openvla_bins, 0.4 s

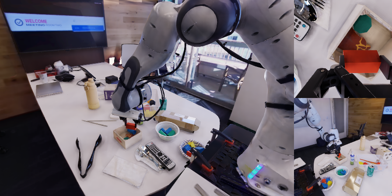R -96 161 851, -3 83 56, -97 -16 19, 59. Camera 657, 2 -89 -46

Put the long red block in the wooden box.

117 134 134 132 136 130 56
